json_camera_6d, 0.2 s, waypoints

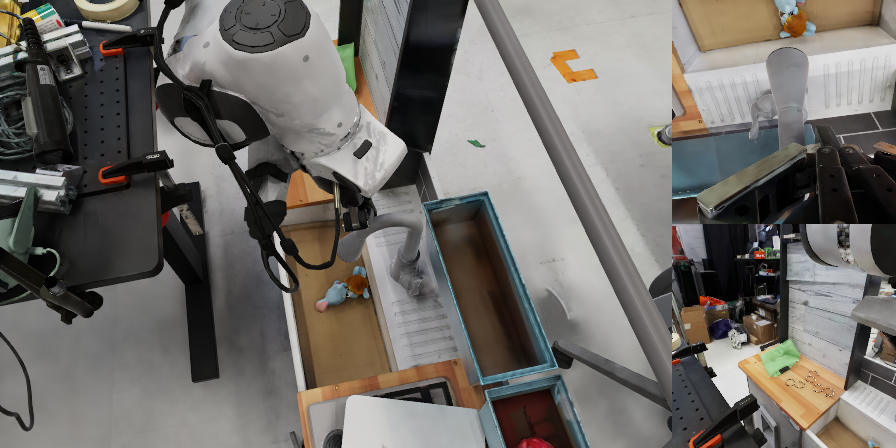R 42 -18 680, 29 41 86, -6 -89 45, 0. Camera 959, 0 -45 -89
{"arm": {"position": [0.042, -0.018, 0.680], "rotation": [-0.955, 0.181, 0.234, -0.059, -0.892, 0.449], "gripper": 0.000}}

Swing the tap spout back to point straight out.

{"arm": {"position": [0.043, -0.016, 0.683], "rotation": [-0.957, 0.178, 0.231, -0.058, -0.892, 0.448], "gripper": 0.000}}
